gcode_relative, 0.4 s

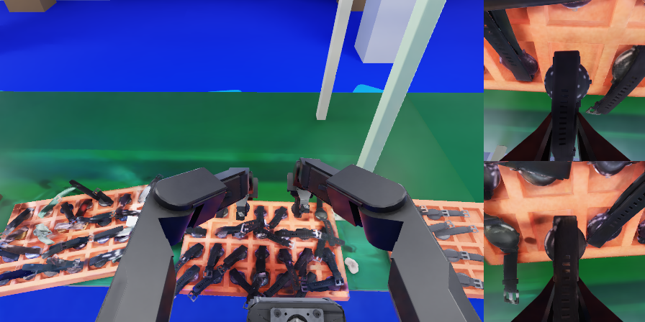R 636 -122 94, 16 2 -99, 7 100 4, 19. L 640 65 88, 34 -6 -94, 3 100 -5, 23. Camera -8 48 917, 70 2 -71, 2 -100 -1

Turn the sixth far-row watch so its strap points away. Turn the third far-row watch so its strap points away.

T1 G91 G1 X1.2 Y-2.8 Z-9.1 A0.1 B-0.5 C0.6 S7.1
T2 G91 G1 X-0.8 Y1.2 Z-16.2 A-0.5 B-1.0 C-0.1 S9.0
